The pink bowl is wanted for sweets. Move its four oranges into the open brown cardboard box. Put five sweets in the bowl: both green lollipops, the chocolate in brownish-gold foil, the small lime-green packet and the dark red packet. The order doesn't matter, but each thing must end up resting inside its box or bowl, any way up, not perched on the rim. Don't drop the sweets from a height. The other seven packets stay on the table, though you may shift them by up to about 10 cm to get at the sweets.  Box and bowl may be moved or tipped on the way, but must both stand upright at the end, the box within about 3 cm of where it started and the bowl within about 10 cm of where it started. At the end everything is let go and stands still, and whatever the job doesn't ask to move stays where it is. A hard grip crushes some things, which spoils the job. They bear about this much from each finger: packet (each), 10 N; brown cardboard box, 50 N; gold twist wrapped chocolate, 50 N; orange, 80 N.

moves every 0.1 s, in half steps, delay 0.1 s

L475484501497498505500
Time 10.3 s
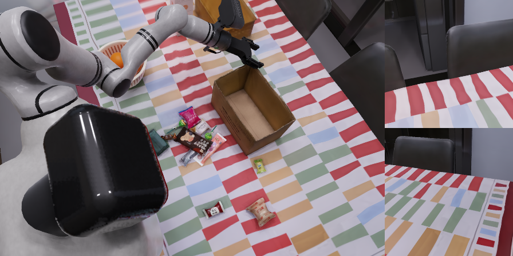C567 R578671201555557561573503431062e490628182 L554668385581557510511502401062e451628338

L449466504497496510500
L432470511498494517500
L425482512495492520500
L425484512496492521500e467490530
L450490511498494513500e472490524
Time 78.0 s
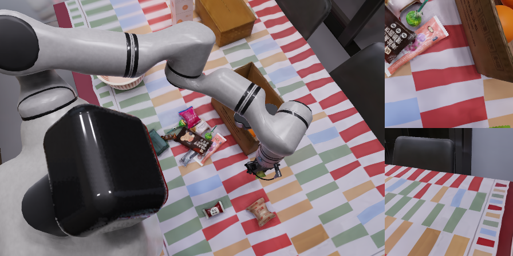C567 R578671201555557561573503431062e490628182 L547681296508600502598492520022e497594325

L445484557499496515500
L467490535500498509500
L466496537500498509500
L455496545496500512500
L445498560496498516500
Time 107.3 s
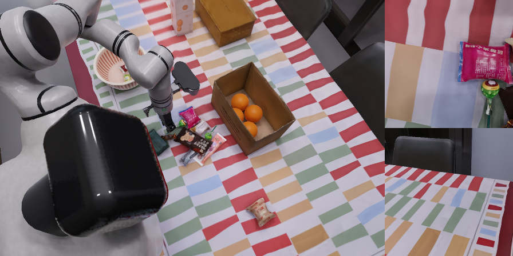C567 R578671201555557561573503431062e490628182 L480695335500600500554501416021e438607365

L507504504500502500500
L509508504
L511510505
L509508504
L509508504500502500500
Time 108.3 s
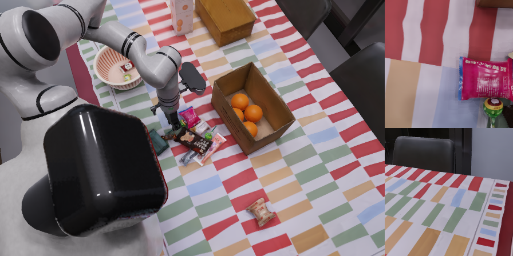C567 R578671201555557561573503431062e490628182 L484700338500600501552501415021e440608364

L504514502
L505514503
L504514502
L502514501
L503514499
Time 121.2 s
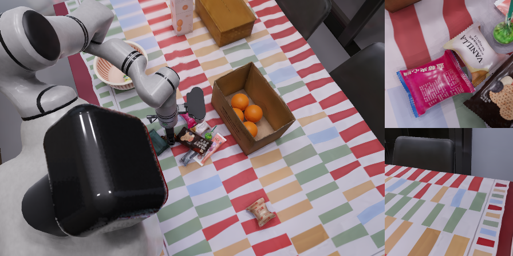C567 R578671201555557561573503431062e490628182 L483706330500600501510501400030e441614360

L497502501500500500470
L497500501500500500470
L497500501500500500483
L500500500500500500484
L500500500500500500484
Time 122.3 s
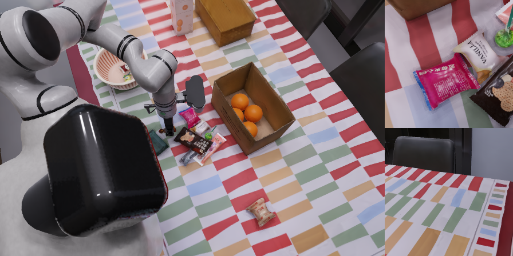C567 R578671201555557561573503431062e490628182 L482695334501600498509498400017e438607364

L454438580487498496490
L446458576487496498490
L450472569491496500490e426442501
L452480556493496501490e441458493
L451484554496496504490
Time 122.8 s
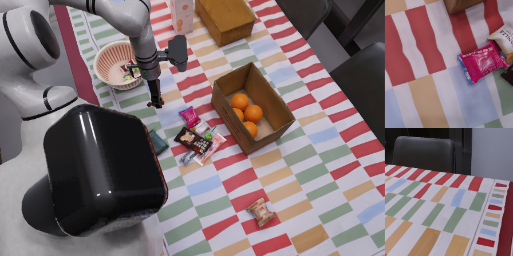C567 R578671201555557561573503431062e490628182 L473683351505599487507487401017e419588370

L450488555497496505490
L454488555500498504490
L453490555504498506490
L452490556508498506490
L454490555510498507490
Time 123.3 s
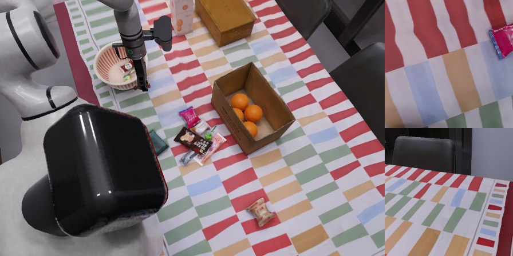C567 R578671201555557561573503431062e490628182 L461680365501599488508488401017e411580369

L453496555509498504490
L453502555510500503490
L448506550509498504490
L452516547508498502490
L451528545507498499490e467516477
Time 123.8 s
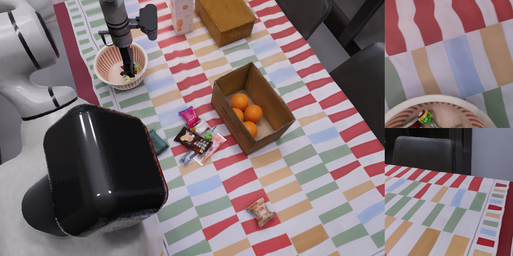C567 R578671201555557561573503431062e490628182 L449680379497600496509496400017e406576367

L451534536505498498490e468522475
L455548522502498496490
L462552517
L469550509501498498490
L481536506
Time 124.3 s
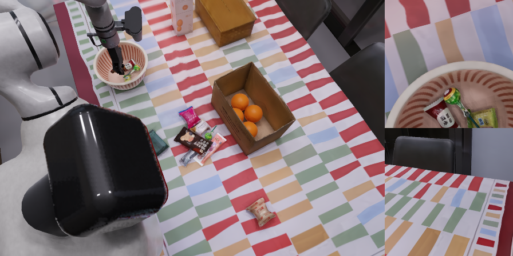C567 R578671201555557561573503431062e490628182 L438690387499600499509500400017e400581362

L486530502
L488528501
L491526500
L494520499
L496516500
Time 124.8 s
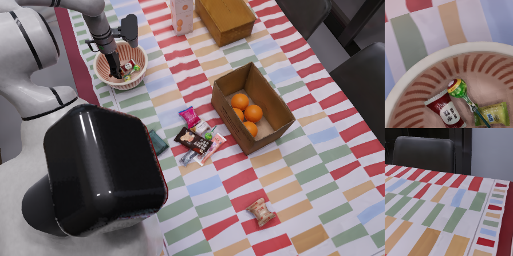C567 R578671201555557561573503431062e490628182 L434697388499600500509500400017e400585360

L497514501
L496514500
L497514501
L497514501
L500508500
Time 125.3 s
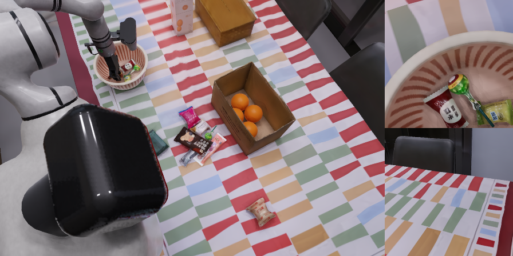C567 R578671201555557561573503431062e490628182 L432701388499600500509500400017e400587359

L503504499
hold
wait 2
L502500501501500498517
L502500501501500498517
L500500500500500500514
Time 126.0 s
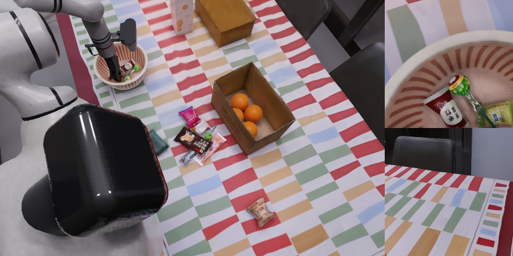C567 R578671201555557561573503431062e490628182 L432701388500600500509500400024e400588359

hold
hold
hold
hold
L511476501
L519452503
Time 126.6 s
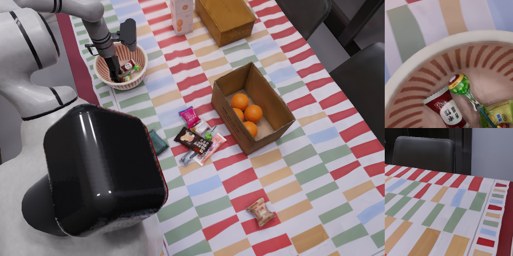C567 R578671201555557561573503431062e490628182 L433701388500600500509500400032e400587360

L535426502502496501500
L541416494503492504500
L561424481507492504500
L570436468511490505500
L566460462510494507500
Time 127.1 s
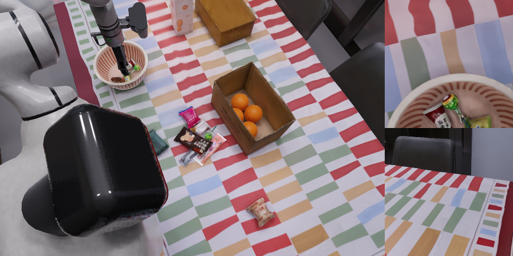C567 R578671201555557561573503431062e490628182 L445684384498600503518503402032e403579364

L558480464510496507500
L557488462508494506500
L560494456506494505500
L561500454504496504500e566554515
L560502452504496502500e569554510
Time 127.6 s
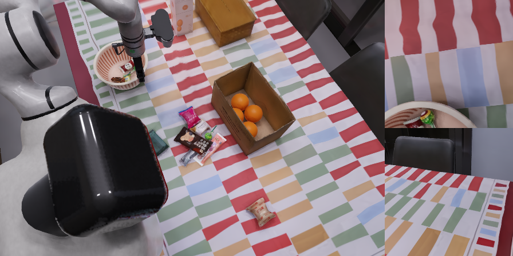C567 R578671201555557561573503431062e490628182 L459679374491599510526512404032e416583370

L559504449500494500500
L559504449497494501500
L558504451497492501500
L559502449495494497500
L559502449493494496500
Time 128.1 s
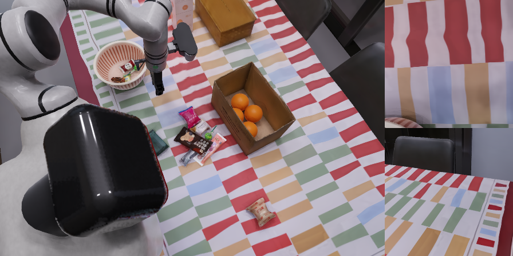C567 R578671201555557561573503431062e490628182 L473680362489599509533512406032e433594371

L555504449493492496500
L555504447494492495500
L555504447494492495500
L554504451495492493500
L554504451496492494500e543530477
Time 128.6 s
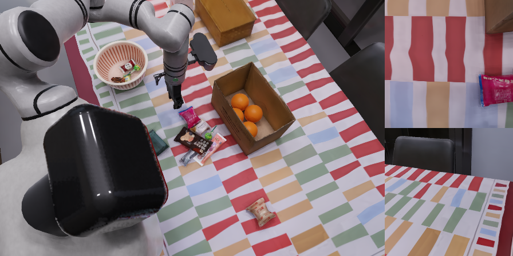C567 R578671201555557561573503431062e490628182 L487681350493600503541505409032e446600369

L555504449496492494500e547530474
L556502445496494494500
L554502451498494495500
L549504455498494495500
L540504460499494497500
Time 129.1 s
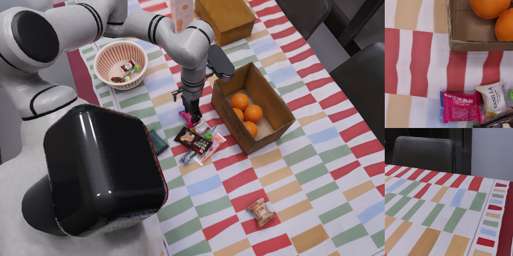C567 R578671201555557561573503431062e490628182 L500682338498600500548501412032e457605363

L532504467499496497500
L521500479
L514504485500498500500
L514508485
L513508482500498500500
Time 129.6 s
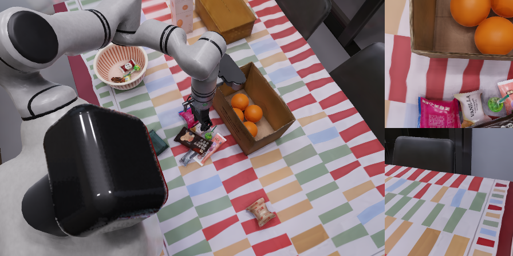C567 R578671201555557561573503431062e490628182 L507683332500600500551500414032e463607359

L512506486
L510506489500498500500
L510506489
L511506487501498498500
L508504488
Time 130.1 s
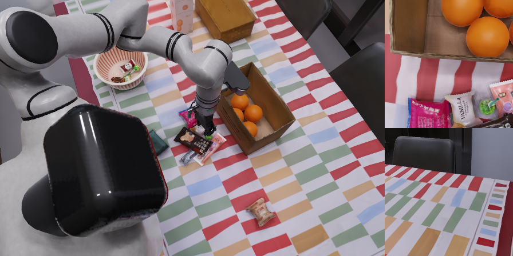C567 R578671201555557561573503431062e490628182 L509685329500600500553500415032e466608356

L505502494
hold
hold
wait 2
L521512513
L536522522
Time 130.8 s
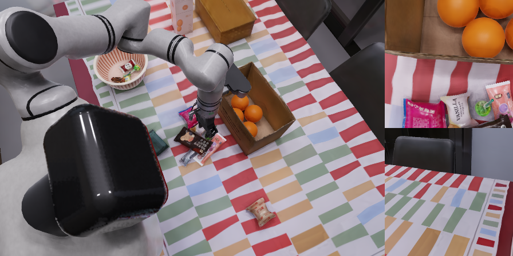C567 R578671201555557561573503431062e490628182 L511686328500600501553500415032e467609355

L531516518498498499500
L521520508
L513526504
L510526503
L508514502
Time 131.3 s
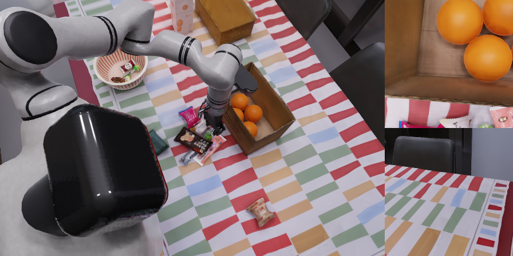C567 R578671201555557561573503431062e490628182 L517691332500600500554500416032e469609354

L504512502
L500514500
L498516499
L498518499
L498516499
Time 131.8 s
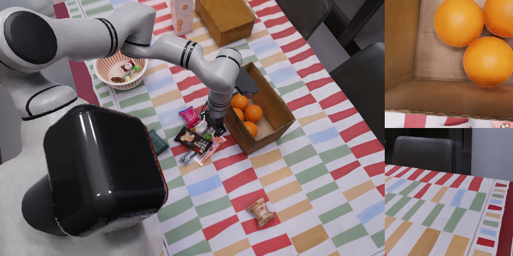C567 R578671201555557561573503431062e490628182 L518695332501600500553500415032e469610353

L498516499
L497510501
L497504501
hold
hold
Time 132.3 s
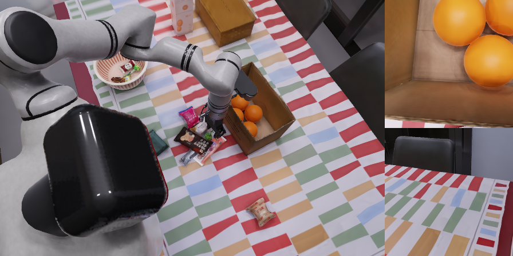C567 R578671201555557561573503431062e490628182 L517697332501600500554500416032e469611352

hold
L500502500499500502468
L502502501499500502468
L503498499500500500480
L501498498500500500492
L501500498500500500492
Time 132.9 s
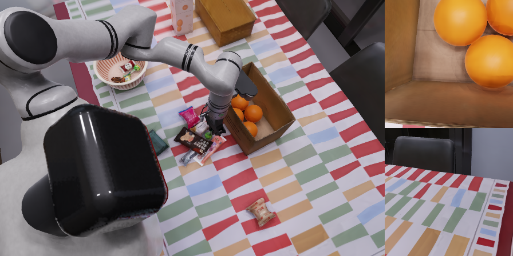C567 R578671201555557561573503431062e490628182 L517698332500600500554500416009e469610352

L500500500500500500492
hold
L498474513
L496450522
L484428546
L469420558499500502492
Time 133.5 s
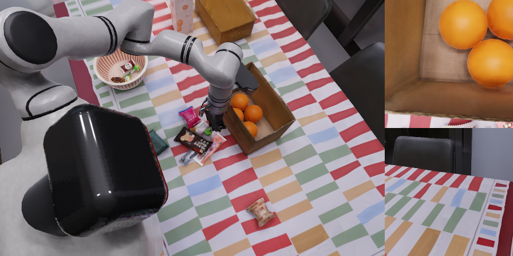C567 R578671201555557561573503431062e490628182 L517691334500600499553499415009e468608355

L457438564498498504492
L451460558496498503492
L447468552496498503492
L445476553496498504492
L443484552494500504492
